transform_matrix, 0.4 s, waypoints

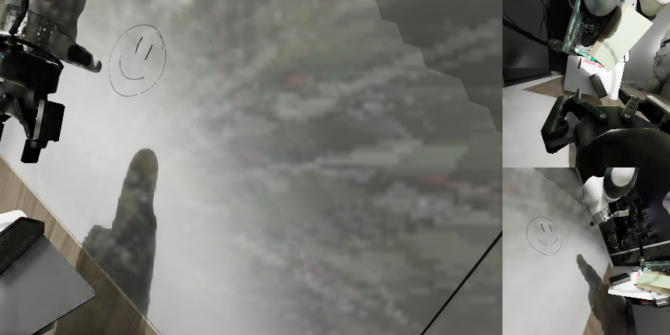R 324 47 275, -5 -16 -99, -14 98 -15, 89. Camera 100 -428 509, 92 36 -19, 40 -80 44
matrix: -0.989 -0.139 -0.050 0.324 -0.130 0.979 -0.159 0.047 0.071 -0.151 -0.986 0.275; gripper: 0.089

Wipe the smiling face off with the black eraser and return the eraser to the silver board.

matrix: -0.817 -0.543 -0.194 0.380 -0.496 0.834 -0.242 0.068 0.294 -0.101 -0.951 0.150
